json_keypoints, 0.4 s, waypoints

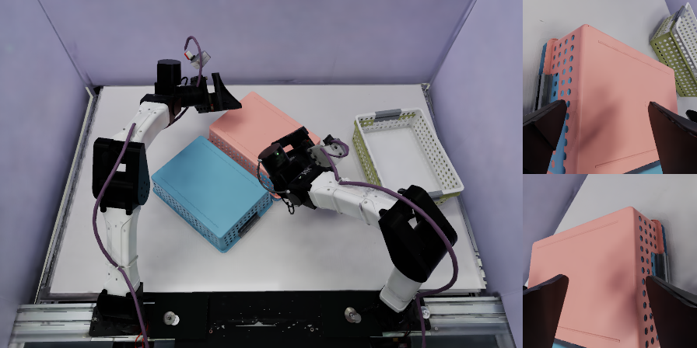R 392 -103 148, 85 -37 -38, -53 -58 -61, 84. L 560 83 145, 45 -82 -35, -49 -56 67, 85. Camera -156 8 963, 51 -1 -86, -2 -100 1
{"right": {"points": [290.5, -58.8, 193.7, 419.7, -73.1, 179.7, 364.4, -133.7, 116.1]}, "left": {"points": [506.1, 181.6, 186.8, 534.3, 53.8, 180.0, 586.1, 112.4, 109.5]}}

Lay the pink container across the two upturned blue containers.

{"right": {"points": [300.8, -57.7, 170.2, 430.2, -69.1, 155.9, 376.6, -128.1, 90.3]}, "left": {"points": [511.4, 171.3, 172.4, 542.8, 44.4, 165.3, 595.1, 104.7, 96.8]}}
